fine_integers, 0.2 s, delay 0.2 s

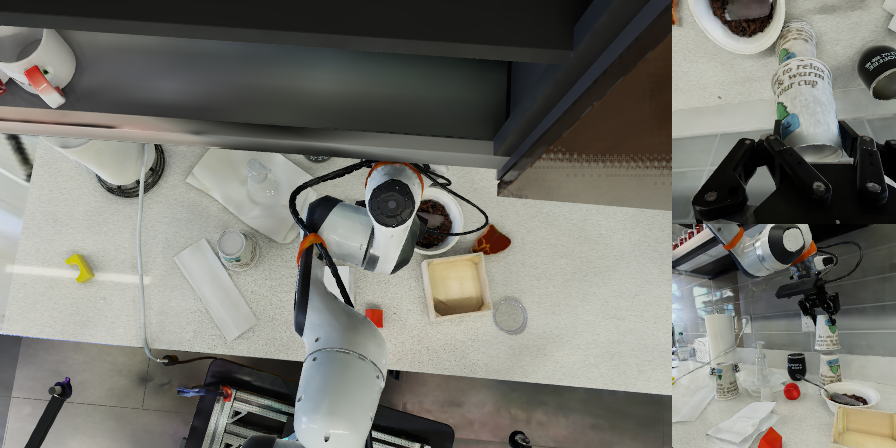R 622 0 256, 49 0 -87, 0 100 0, 63. Camera 232 20 1462, 19 5 -98, 27 -96 0
62196,0,25642,-1,26335,-45,6333

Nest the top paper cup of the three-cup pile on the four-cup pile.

63276,-261,24104,32,26392,-74,6341
